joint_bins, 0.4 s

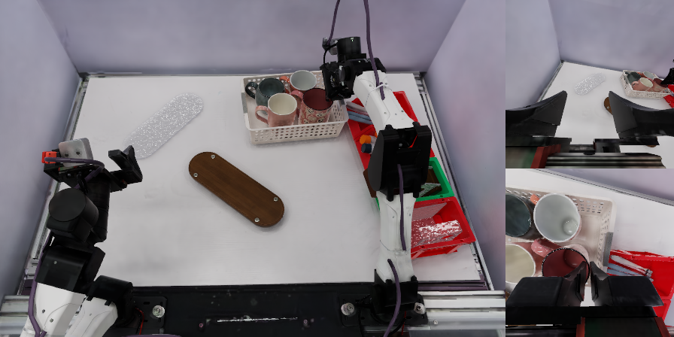R joints 7 133 124 -43 -2 -4, 567 -230 115, 60 11 -79, 20 -98 1, 6. L joints -14 25 33 -6 -20 -8, 258 297 295, 99 11 3, 10 -98 15, 92. Camera -173 2 946, 52 -1 -86, -1 -100 0

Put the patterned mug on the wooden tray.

128 97 116 130 127 128 0 128 128 128 128 128 128 255
